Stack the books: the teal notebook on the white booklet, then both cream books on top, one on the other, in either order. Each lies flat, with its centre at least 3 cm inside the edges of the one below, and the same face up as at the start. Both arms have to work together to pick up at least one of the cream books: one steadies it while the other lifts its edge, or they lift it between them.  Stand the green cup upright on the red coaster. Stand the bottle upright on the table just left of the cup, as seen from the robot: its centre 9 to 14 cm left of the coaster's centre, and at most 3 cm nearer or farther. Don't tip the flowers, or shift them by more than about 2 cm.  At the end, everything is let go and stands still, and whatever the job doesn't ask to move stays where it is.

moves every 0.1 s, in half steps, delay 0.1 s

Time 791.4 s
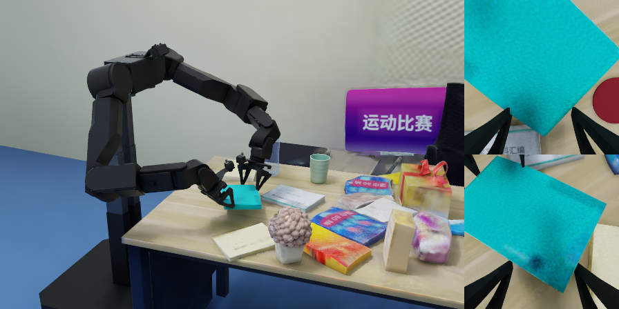C520 R494684644552579532556498417076e393653617 L514686680475593474428500569072e509614757

R562500541504494501500 L548484517496494501500
R554502542504494501500 L542486513498494500500
R557498546504494499500 L546482518498492500500
R561504545502492502500 L546484518496492501500
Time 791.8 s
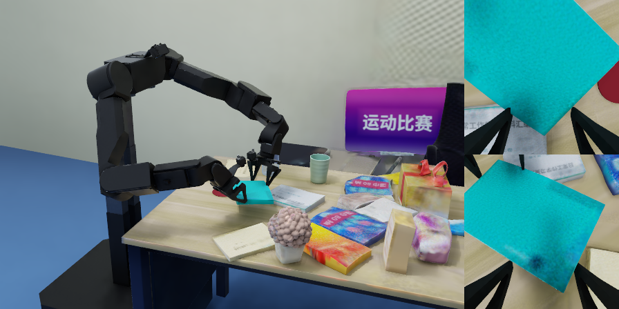C520 R504682648552578535557498418076e404654620 L523684684476593473425500567070e510611759

R551506545504492503500 L538486515498494500500
R556502550504492501500 L543484520498492500500
R559508547502492502500 L543488522496492501500
R549506547502492500500 L536490516498494500507
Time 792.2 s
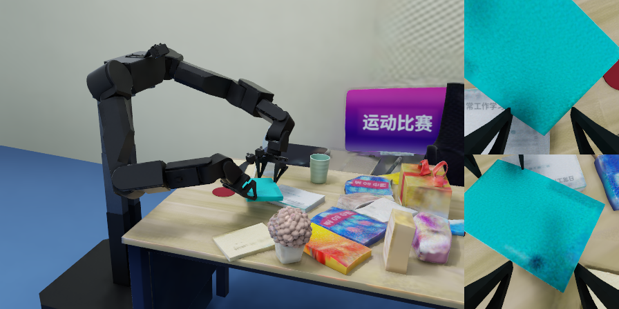C520 R514682653549579536561498421076e414653622 L532683690477593471422500563070e511608760

R552506552504492501500 L541490523498492500500
R556512552502490502500 L540496525496492499500
R569516567502486502507 L552498540498488500500
R570516573504486501500 L553500548500488500500e505474505
